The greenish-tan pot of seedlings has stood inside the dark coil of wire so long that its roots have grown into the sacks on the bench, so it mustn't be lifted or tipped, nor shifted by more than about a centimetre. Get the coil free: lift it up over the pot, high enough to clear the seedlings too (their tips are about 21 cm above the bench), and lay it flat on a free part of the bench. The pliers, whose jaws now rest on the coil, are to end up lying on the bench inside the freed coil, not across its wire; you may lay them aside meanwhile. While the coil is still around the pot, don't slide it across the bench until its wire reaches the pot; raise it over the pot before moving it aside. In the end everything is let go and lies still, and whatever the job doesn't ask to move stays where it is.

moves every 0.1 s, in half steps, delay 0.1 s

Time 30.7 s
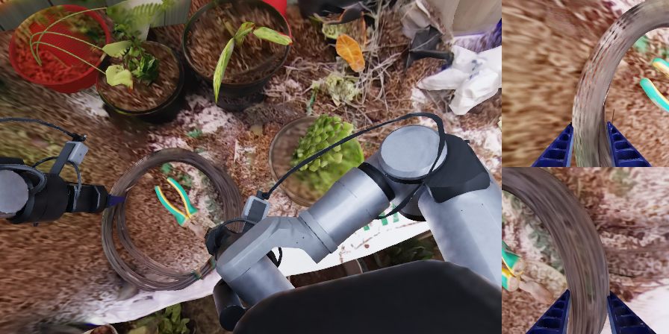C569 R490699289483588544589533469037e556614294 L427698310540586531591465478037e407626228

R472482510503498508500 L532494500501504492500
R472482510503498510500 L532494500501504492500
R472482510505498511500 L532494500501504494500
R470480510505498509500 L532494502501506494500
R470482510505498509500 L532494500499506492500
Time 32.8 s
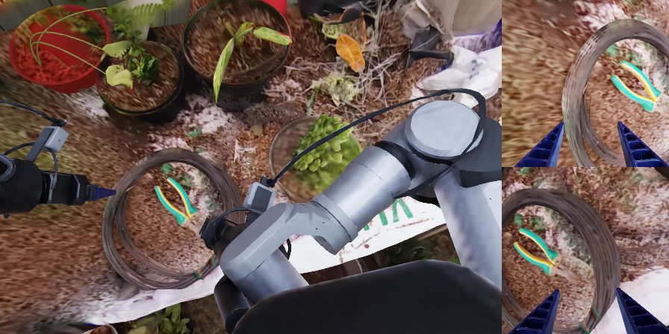C569 R490676289479587545588537470060e559604297 L425678309544585530590462477060e403618227

R498478502 L499474504
R498490502 L501486506
L501492506
L499492506
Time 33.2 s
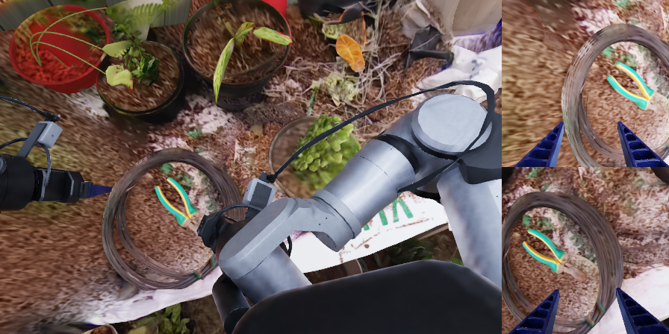C569 R490673289479586545588537470060e559601298 L425675309544585530590462477060e402616227

L499494506
L499496504
L500496502
hold
hold
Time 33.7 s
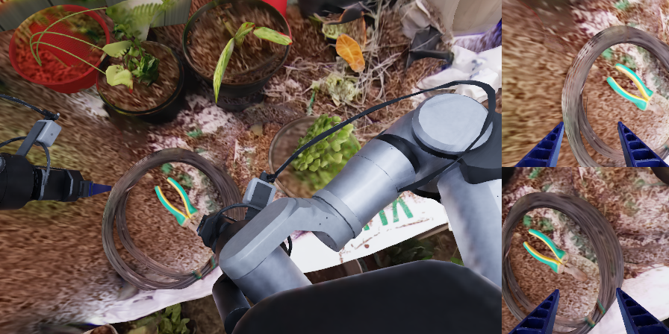C569 R489673289479586546588538470060e559601298 L425674310544585530590462476060e402616227

hold
hold
hold
hold
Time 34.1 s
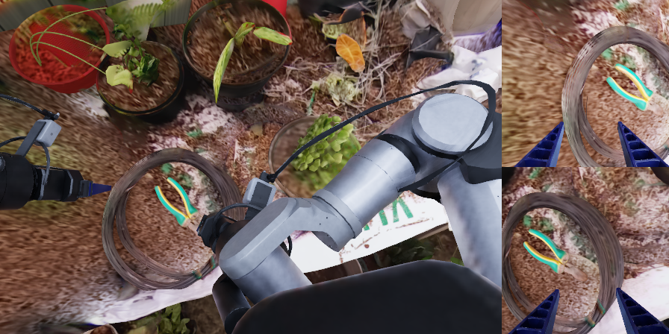C569 R489673289479586546588538470060e559601298 L425674310544585530590462476060e402616227

hold
hold
hold
hold
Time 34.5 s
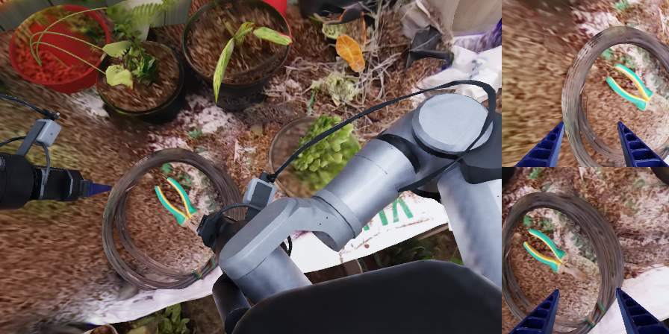C569 R489673289479586546588538470060e559601298 L425674310544585531590462476060e402616227

hold
hold
hold
hold
